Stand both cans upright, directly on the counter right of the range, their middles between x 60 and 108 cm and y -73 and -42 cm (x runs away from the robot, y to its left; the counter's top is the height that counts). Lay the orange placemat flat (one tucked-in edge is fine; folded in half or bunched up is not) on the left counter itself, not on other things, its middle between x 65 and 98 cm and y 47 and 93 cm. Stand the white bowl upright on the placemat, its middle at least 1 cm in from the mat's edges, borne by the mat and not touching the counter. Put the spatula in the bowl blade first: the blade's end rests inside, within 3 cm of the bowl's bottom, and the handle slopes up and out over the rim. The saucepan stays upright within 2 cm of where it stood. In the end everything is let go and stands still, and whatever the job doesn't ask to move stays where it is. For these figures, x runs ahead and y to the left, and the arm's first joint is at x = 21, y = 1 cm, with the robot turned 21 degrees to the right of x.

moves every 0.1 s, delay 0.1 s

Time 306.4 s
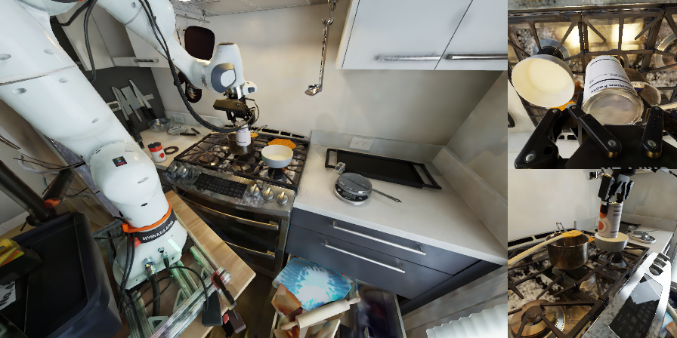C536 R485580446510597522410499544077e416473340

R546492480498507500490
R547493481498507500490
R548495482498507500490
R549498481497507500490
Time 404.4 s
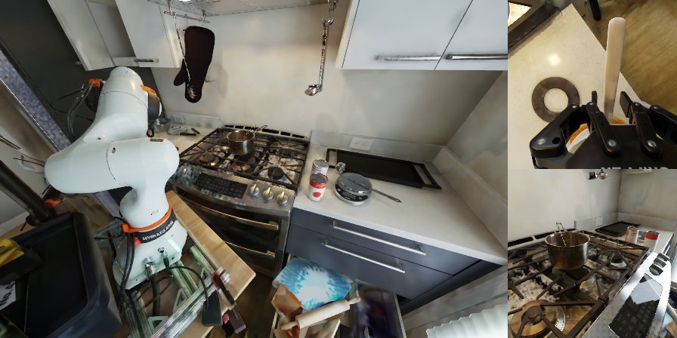C536 R325619486515596478414501450040e383534403

R504434495499500500519
R506423491499500500540
R508419488499500500537
R507443490499499499528
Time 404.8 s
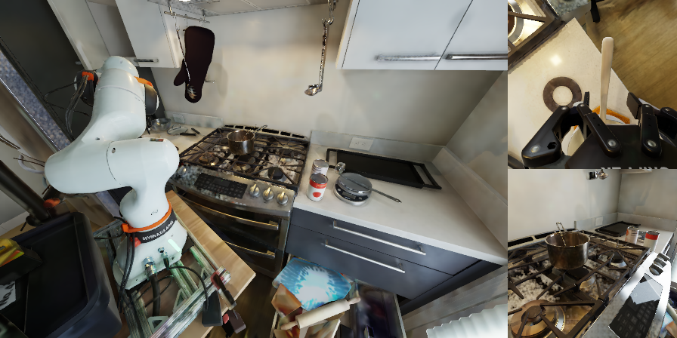C536 R325601485514597478413501450065e383527401

R507468493499499499519
R505491496498499499510
R504503497
R504506498
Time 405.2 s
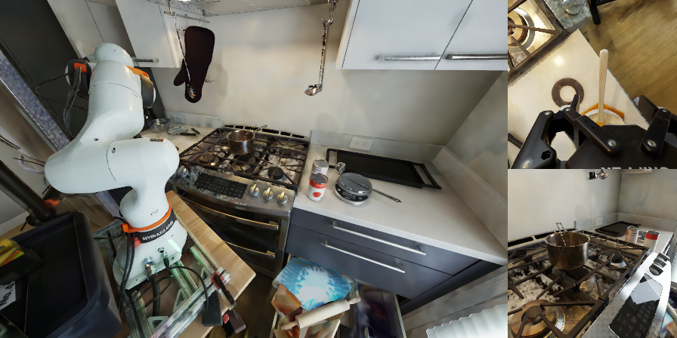C536 R326589483514597479413502450089e384521399

R503504499
R502503500
R501500501
R501499502
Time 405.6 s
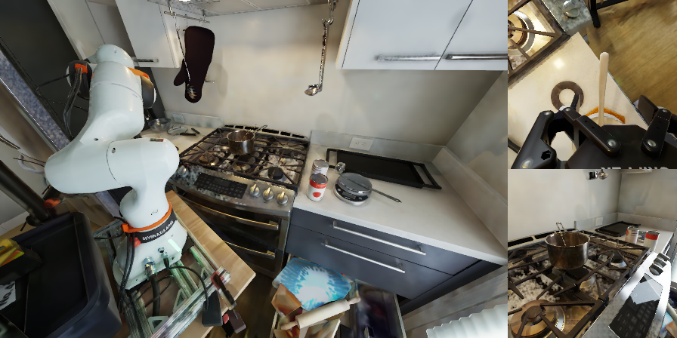C536 R326590482516596477413502450089e384522399

R500498503
R500498503
R500499502
hold
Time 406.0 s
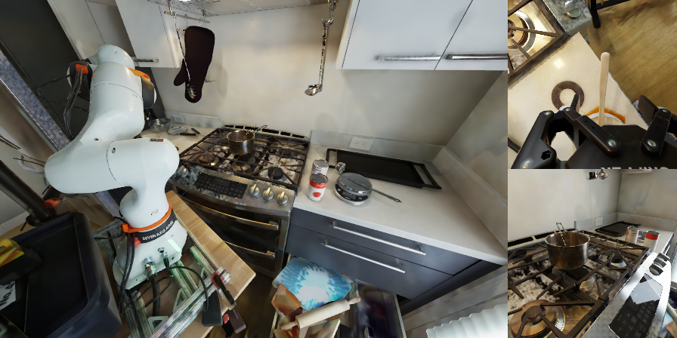C536 R327590482515596477414502450089e384523400

hold
hold
hold
hold
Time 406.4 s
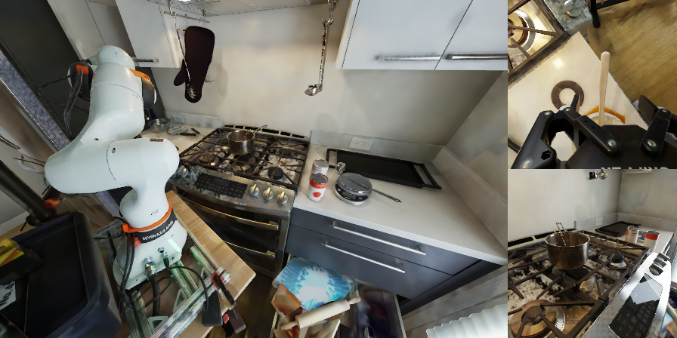C536 R327590483515596477414501449089e384523400

hold
hold
hold
hold
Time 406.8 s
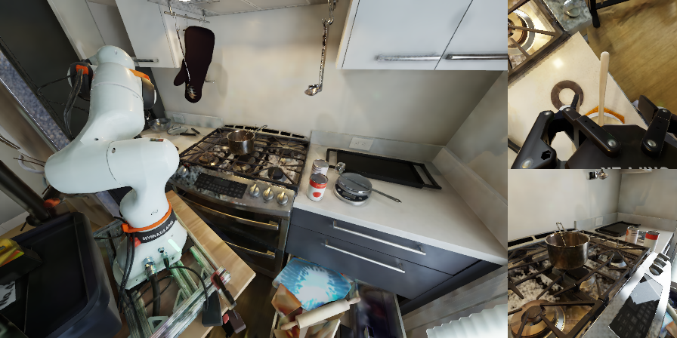C536 R327590483515596477414501449089e384523400

hold
hold
hold
hold
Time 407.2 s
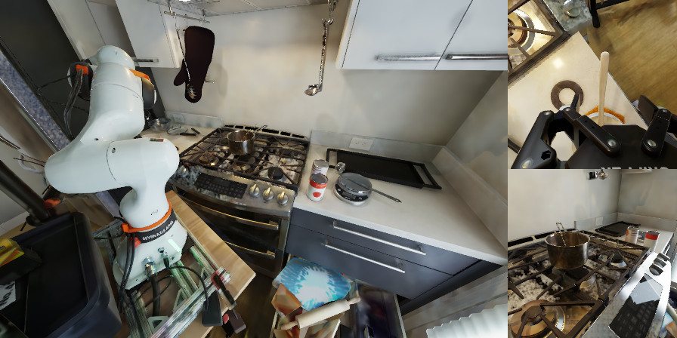C536 R327590483515596477414501449089e384523400

hold
hold
hold
hold
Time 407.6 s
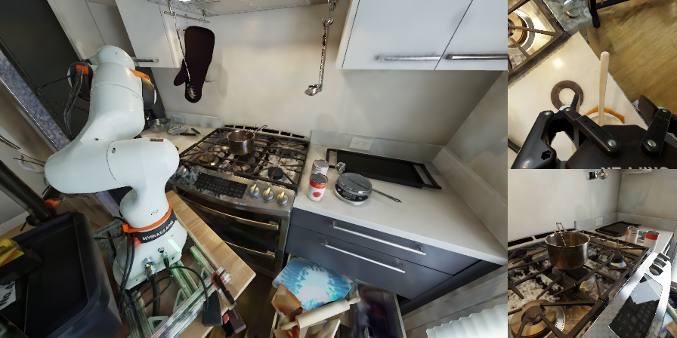C536 R327590483515596477414501449089e384523400

done
